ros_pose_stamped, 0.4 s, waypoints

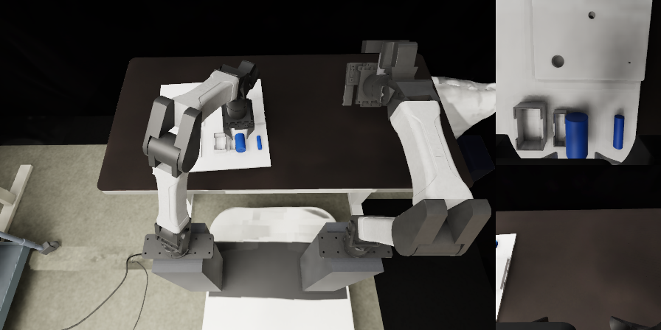R 335 -250 237, 77 1 -64, 0 -100 -1, 72. L 330 77 69, 19 1 -98, 8 -100 1, 44. Camera -192 38 848, 47 1 -88, 0 -100 -2
right_pose: {position: {x: 0.3354, y: -0.2499, z: 0.2367}, orientation: {x: -0.906, y: 0.002, z: -0.422, w: 0.007}}
right_gripper: {position: 0.0725}
left_pose: {position: {x: 0.3302, y: 0.0769, z: 0.0689}, orientation: {x: 0.995, y: 0.041, z: 0.093, w: 0.000}}
left_gripper: {position: 0.0435}

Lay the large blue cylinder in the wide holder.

right_pose: {position: {x: 0.3353, y: -0.2498, z: 0.2364}, orientation: {x: -0.907, y: 0.002, z: -0.422, w: 0.007}}
right_gripper: {position: 0.0726}
left_pose: {position: {x: 0.3328, y: 0.0757, z: 0.0328}, orientation: {x: 0.995, y: 0.050, z: 0.083, w: -0.004}}
left_gripper: {position: 0.0433}
